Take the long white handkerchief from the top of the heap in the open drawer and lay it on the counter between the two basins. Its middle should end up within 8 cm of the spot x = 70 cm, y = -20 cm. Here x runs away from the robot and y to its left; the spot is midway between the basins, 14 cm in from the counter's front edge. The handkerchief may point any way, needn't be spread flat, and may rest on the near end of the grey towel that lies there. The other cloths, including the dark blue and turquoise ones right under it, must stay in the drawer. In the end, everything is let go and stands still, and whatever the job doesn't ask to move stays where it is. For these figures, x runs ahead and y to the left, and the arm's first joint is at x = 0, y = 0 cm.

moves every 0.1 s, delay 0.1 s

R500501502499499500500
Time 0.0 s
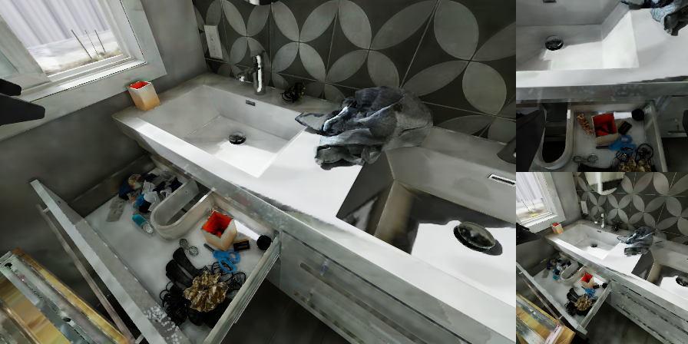C545 R436522299547564561579501438085

R501505509497497499500
R501510519494493498500
R500516528492490497500
R500522537490486496500
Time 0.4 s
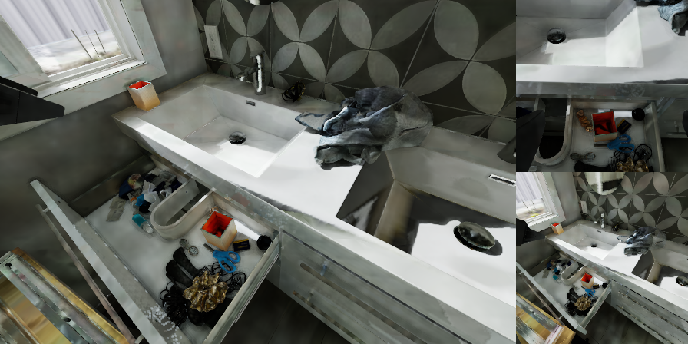C545 R436525304544566560582497443085

R498529544488483495500
R494537550486481495500
R489544554485479494500
R484552556484476493500
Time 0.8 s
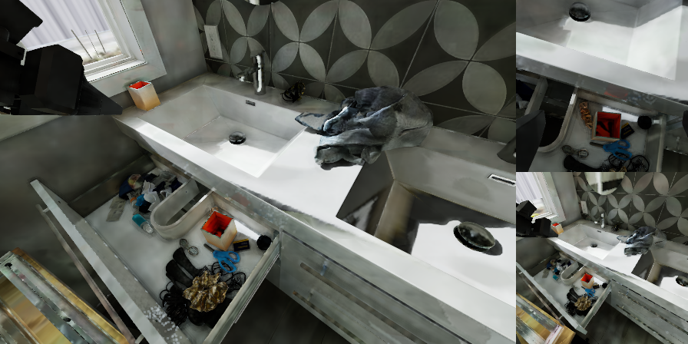C545 R434539322534575557593483467085

R478560556483474493500
R472567554483473493500
R467572550484473493500
R463576544485472492500
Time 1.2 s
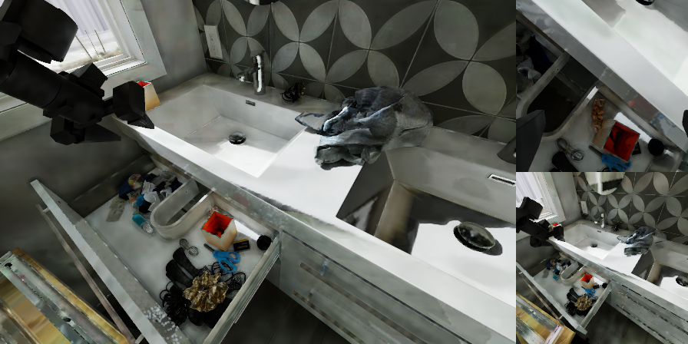C545 R425564344521585548596472508085

R459579536485472492500
R457579528486472493500
R457577521487474494500
R458573513488476495500
